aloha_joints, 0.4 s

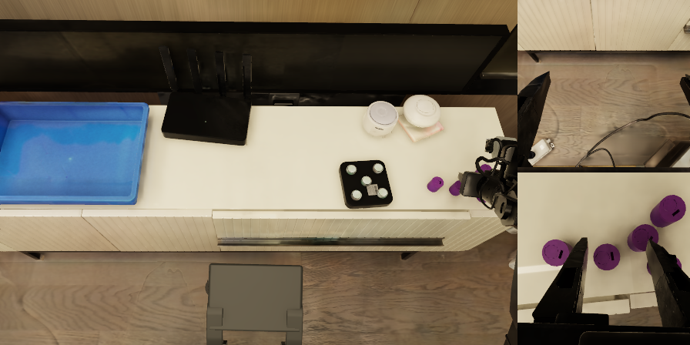R joints -22 112 -90 -1 15 -2, 540 -477 74, 65 -7 -75, -9 -100 1, 43. L joints 1 1 0 1 0 -1, 139 334 150, 86 4 -51, 4 -100 0, 101. Camera 150 1 854, 44 0 -90, 3 -100 2
[0.017, 0.016, -0.002, 0.014, 0.002, -0.012, 1.00, -0.376, 1.956, -1.572, -0.019, 0.267, -0.028, 0.43]

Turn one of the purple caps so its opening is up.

[0.017, 0.016, -0.002, 0.014, 0.002, -0.012, 1.00, -0.290, 1.964, -1.481, -0.103, 0.061, 0.154, 0.41]
